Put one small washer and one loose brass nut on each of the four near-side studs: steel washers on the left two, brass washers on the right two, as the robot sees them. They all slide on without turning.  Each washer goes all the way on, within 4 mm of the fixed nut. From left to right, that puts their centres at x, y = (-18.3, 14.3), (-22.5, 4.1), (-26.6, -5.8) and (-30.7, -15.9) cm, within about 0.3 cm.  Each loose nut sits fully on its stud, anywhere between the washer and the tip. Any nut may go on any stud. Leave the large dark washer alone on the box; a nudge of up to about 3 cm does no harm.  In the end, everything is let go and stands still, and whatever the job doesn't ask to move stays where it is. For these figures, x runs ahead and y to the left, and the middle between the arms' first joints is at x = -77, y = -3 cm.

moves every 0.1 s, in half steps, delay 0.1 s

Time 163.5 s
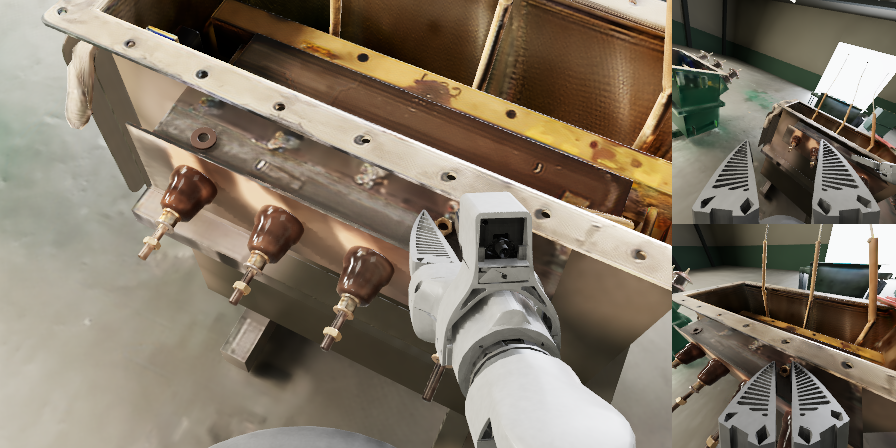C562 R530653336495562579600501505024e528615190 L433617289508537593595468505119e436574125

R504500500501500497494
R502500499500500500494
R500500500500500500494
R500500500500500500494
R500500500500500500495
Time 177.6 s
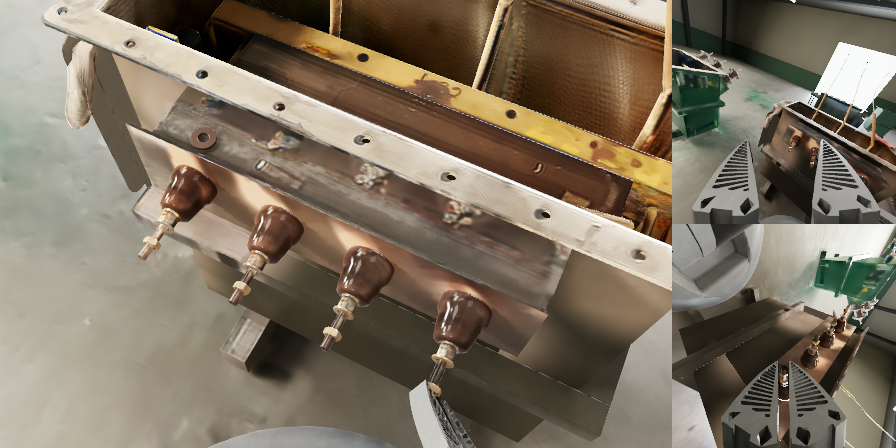C562 R526671297478556580437429532015e602590176 L433617289508537593595468505119e436574125

R503500508
R500500504
hold
hold
hold
R500500500500500500519
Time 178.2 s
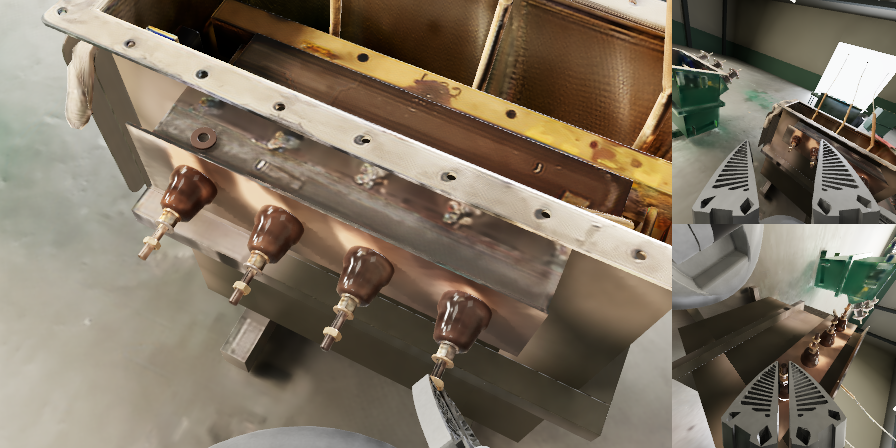C562 R526671299479556580437429532015e602590176 L433617289508537593595468505119e436574125

R500500500500500500519
R500500500500500500510
hold
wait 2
R505492492
R511482484
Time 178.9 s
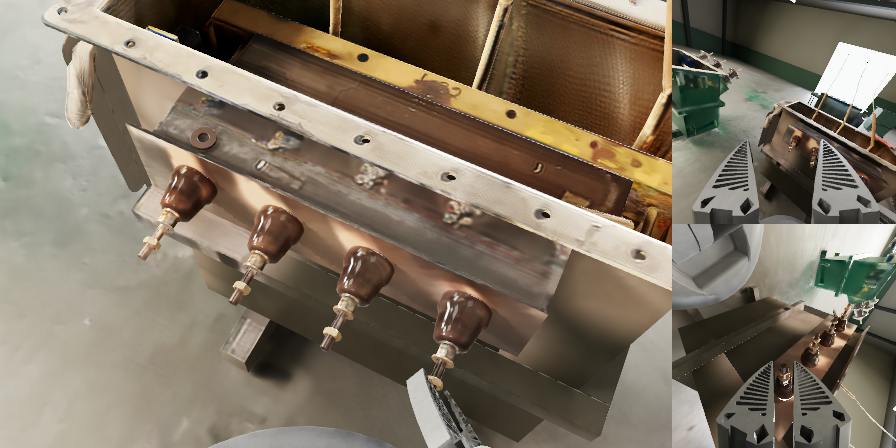C562 R526670299478556580437429532032e603589176 L433617289508537593595468505119e436574125

R519470471
R524464463
R514462444
R501460428
R493474438
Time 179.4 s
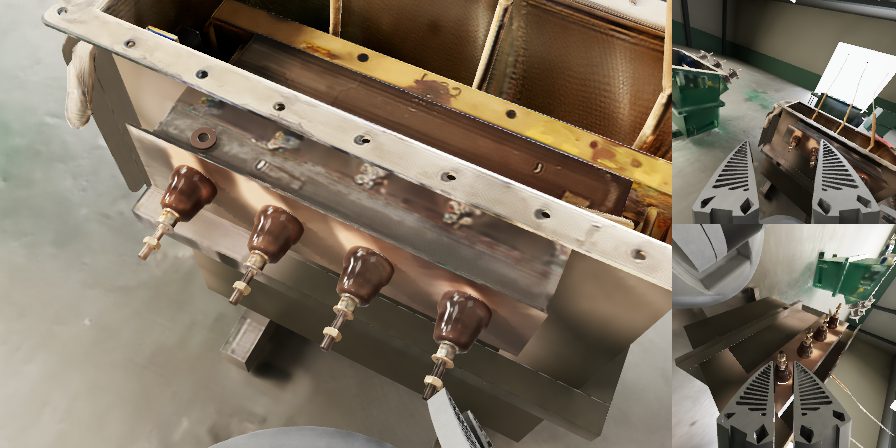C562 R530660288478555581437429531032e608580173 L433617289508537593595468505119e436574125

R493490455
R492492469
R493494474
R493496478
R495496482e497498481
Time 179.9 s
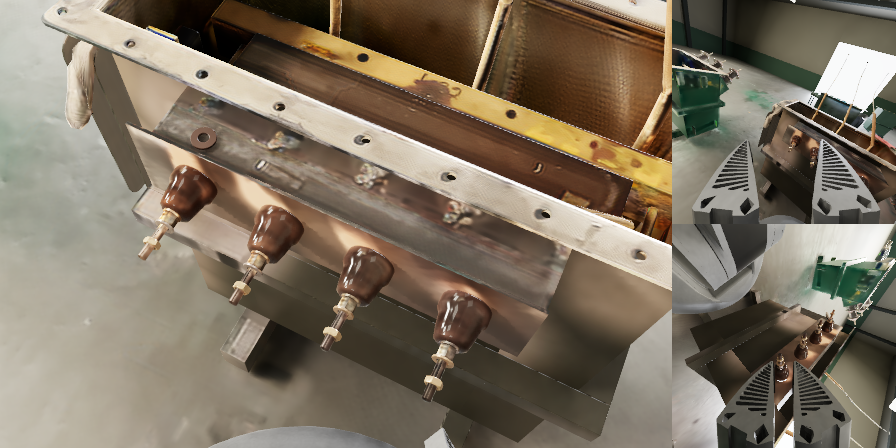C562 R528658282478555580437429532032e610576170 L433617289508537593595468505119e436574125

R495496484e494498480
R489502476
R491498482
R494494487
R496496490
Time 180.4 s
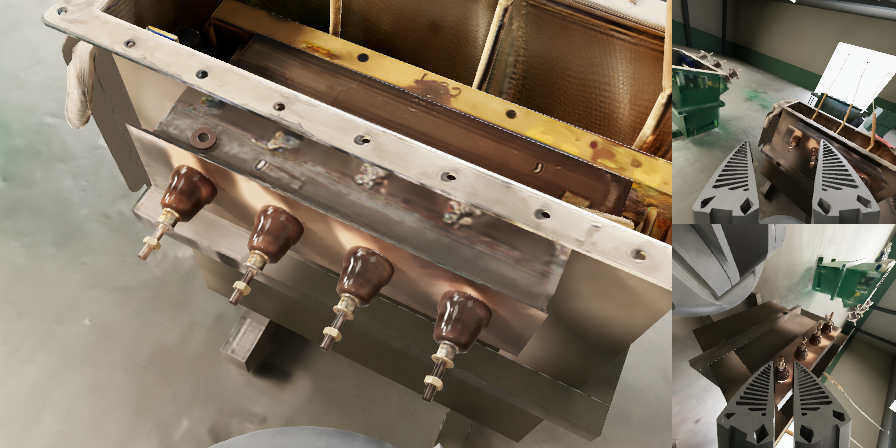C562 R527657278478556580437429532032e609576167 L433617289508537593595468505119e436574125

R500498496
R498498497
R498498497
hold
hold
hold
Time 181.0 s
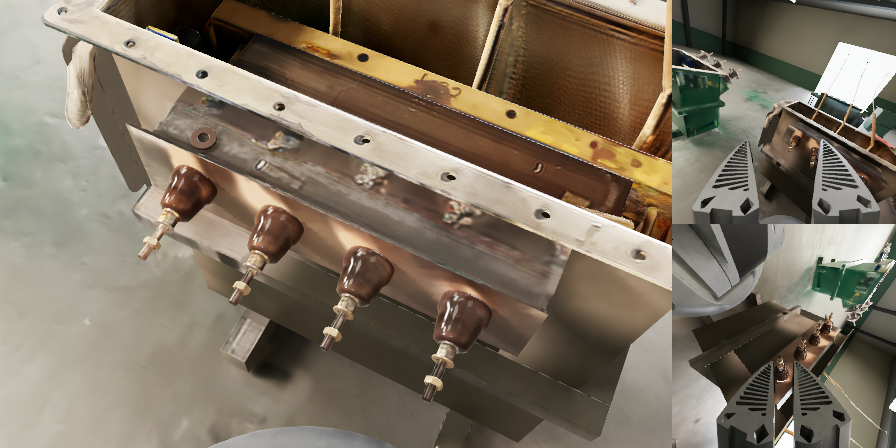C562 R527657278479555580437429532032e609575167 L433617289508537593595468505119e436574125

hold
hold
hold
hold
hold
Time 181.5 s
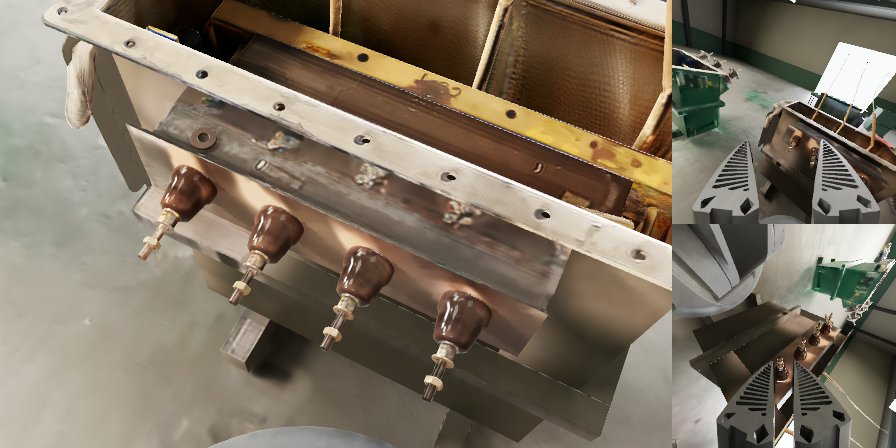C562 R527657278479556580437429532032e609575166 L433617289508537593595468505119e436574125

hold
hold
hold
hold
hold
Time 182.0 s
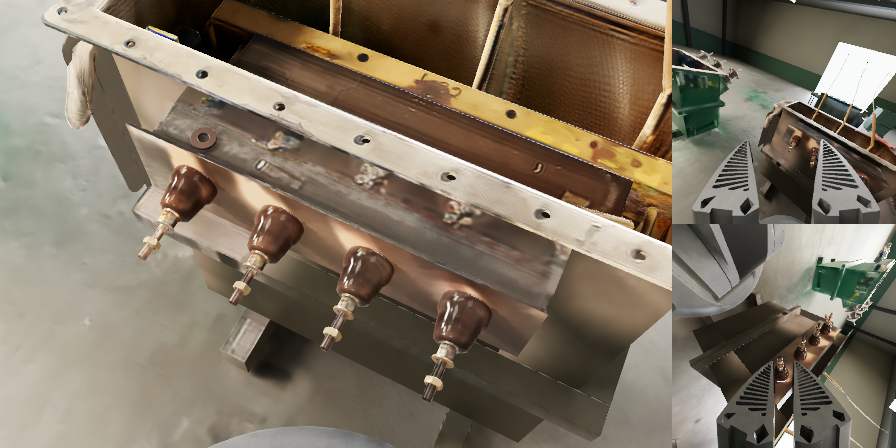C562 R527657278479556580437429532032e609575166 L433617289508537593595468505119e436574125

hold
hold
hold
hold
hold
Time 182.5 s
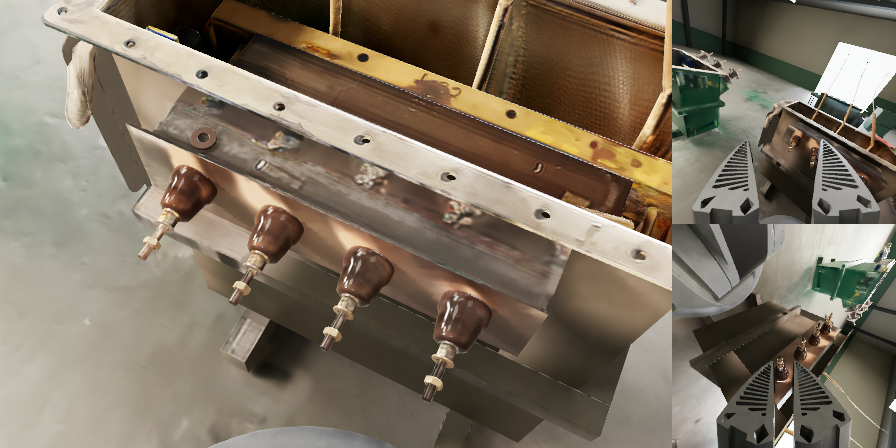C562 R527657278479556580437429532032e609575166 L433617289508537593595468505119e436574125

done
